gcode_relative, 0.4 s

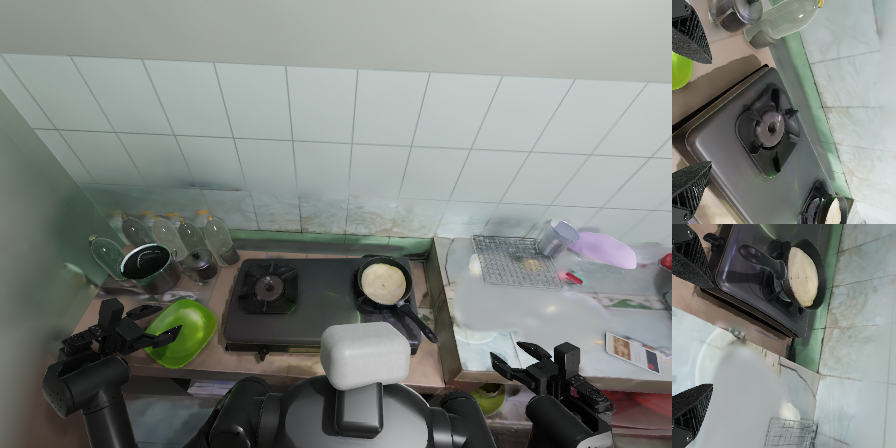R 265 -441 386, 74 32 -60, 39 -92 -2, 92. L 269 542 397, 69 -42 -59, -52 -86 1, 92. Camera -89 49 1310, 64 3 -76, 7 -100 3

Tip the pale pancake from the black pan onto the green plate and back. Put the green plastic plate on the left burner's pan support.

T1 G91 G1 X6.2 Y7.8 Z-6.1 A2.5 B0.5 C5.0 S92.4
T2 G91 G1 X-6.4 Y4.1 Z-16.3 A3.6 B-1.0 C0.0 S87.0
